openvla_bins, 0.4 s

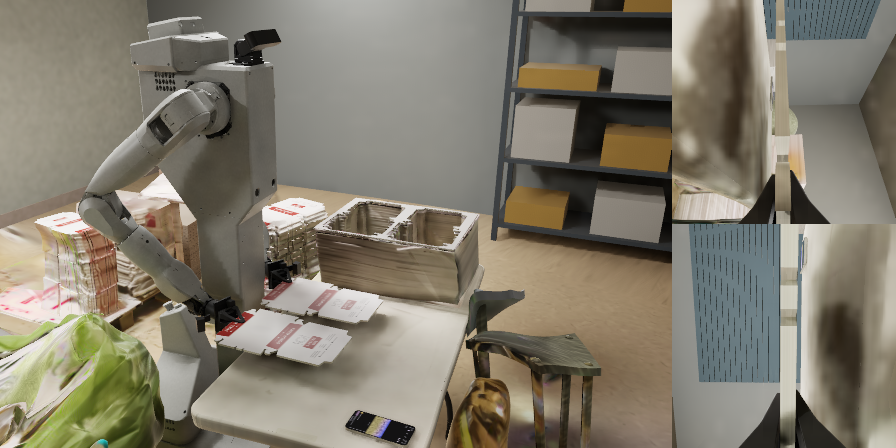R -294 305 1896, 75 22 -62, 1 94 34, 6. L -168 208 2171, 58 27 -76, -2 -94 -35, 6. Camera 997, 0 -94 -34

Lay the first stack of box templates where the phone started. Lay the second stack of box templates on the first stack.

123 140 91 128 126 129 0 130 99 117 127 128 126 0
